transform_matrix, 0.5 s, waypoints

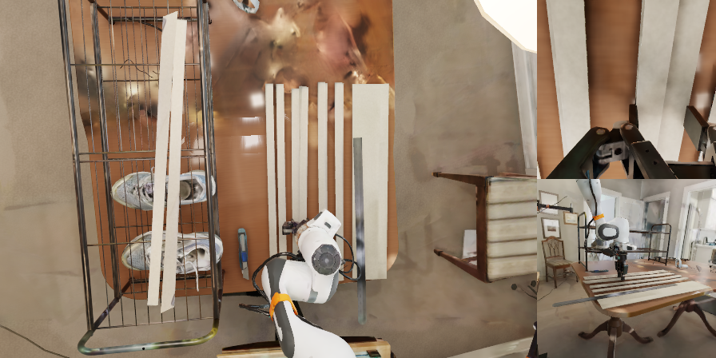R 551 36 11, 5 -1 -100, -4 100 -1, 47. Camera 792 244 1122, -9 -9 -99, 0 -100 9
matrix: -0.998 -0.036 0.050 0.551 -0.037 0.999 -0.007 0.036 -0.049 -0.009 -0.999 0.011; gripper: 0.047

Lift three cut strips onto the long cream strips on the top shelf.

matrix: -0.999 -0.018 0.036 0.559 -0.019 1.000 -0.005 0.054 -0.036 -0.006 -0.999 0.092; gripper: 0.008
